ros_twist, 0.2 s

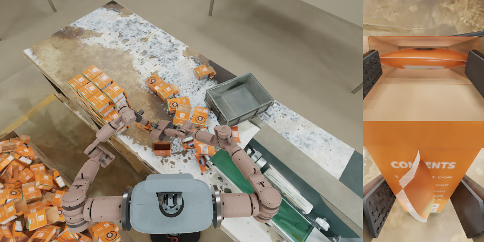R 571 167 61, 47 69 -56, 83 -56 0, 46. L 592 207 117, 28 -19 -94, -56 -83 0, 82. Camera -104 -18 1376, 48 -3 -88, -3 -100 2

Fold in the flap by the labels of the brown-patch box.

right_twist: {linear: {x: 0.002, y: -0.014, z: 0.006}, angular: {x: -0.02, y: -0.02, z: 0.00}}
right_gripper: {position: 0.070}
left_twist: {linear: {x: -0.009, y: 0.010, z: 0.103}, angular: {x: -0.04, y: -0.06, z: 0.01}}
left_gripper: {position: 0.082}
